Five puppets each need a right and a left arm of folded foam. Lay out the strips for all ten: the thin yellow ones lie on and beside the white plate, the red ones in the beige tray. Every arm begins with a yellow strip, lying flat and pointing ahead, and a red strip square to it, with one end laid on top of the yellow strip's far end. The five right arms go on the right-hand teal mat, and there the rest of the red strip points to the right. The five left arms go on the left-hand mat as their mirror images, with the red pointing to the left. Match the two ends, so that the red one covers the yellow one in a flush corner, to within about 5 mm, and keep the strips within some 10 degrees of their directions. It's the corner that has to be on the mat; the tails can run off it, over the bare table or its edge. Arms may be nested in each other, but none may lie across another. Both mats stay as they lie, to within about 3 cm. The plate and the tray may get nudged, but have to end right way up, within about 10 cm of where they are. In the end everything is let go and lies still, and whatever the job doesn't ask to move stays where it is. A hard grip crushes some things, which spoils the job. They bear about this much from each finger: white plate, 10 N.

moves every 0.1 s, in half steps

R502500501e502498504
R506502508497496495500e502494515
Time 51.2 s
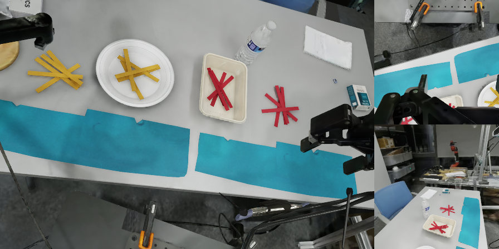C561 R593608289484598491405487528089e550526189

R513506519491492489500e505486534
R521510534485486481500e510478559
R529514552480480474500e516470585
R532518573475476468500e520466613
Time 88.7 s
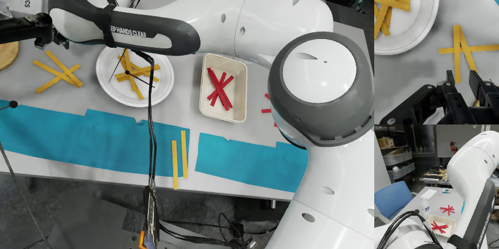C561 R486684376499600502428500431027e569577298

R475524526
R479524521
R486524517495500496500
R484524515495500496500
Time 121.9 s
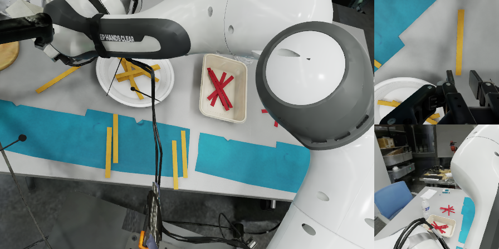C561 R486688368500600500427500568027e564568295

R503496500
R501496498
R503496497
R503496497
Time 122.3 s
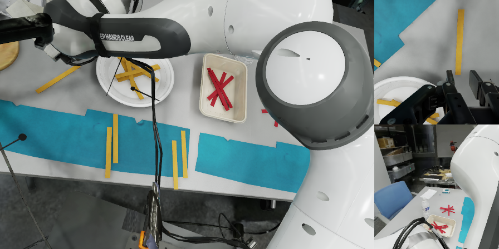C561 R486688369500600500427500568027e564568295

R503496497
R503496497
R503496497
R503496497
R495516496
R486536495
R477562493
R467586495
R460602500
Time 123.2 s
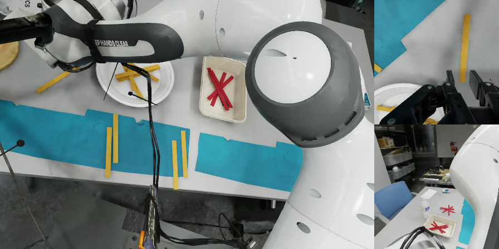C561 R485694366502600498426503567027e562571296

R460602510505504504500
R464586517505504504500
R472576520507504504500
R477564523507504504500
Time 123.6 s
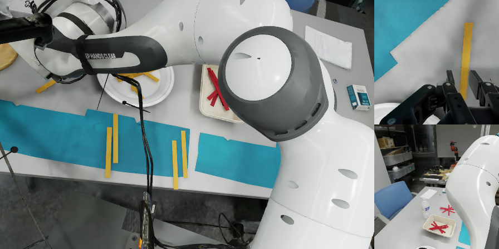C561 R482705365501600497426503567027e558578299

R482558521507504504500
R483552520507504504500
R483548517507504504500
R484540515506504502500
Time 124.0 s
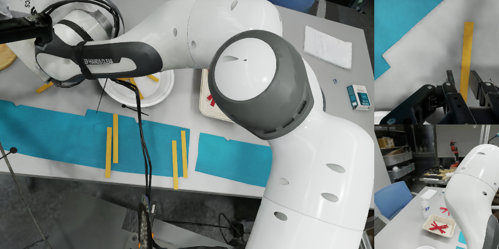C561 R482709365501600497426503567027e557581300

R484538515506504502500
R484536515506504502500
R485532514507502501500
R485530514507502501500
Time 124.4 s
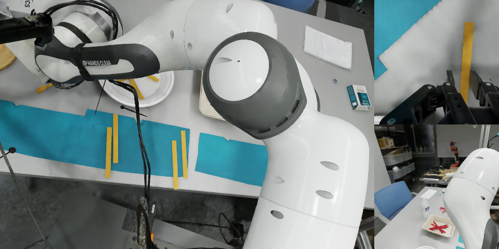C561 R482712365501600496426503567027e556583300

R487528512509502502500
R487526512507504504500
R487526512507504504500
R488526511506504502500
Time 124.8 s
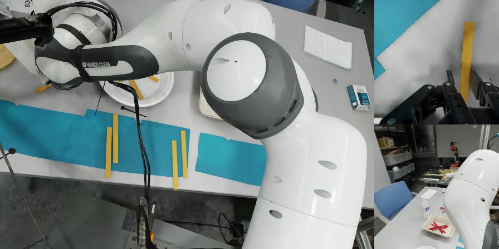C561 R482713366501600497426503567027e556584300

R488524511506502502500
R487524512506502502500
R487524512506502502500
R487524512506502502500
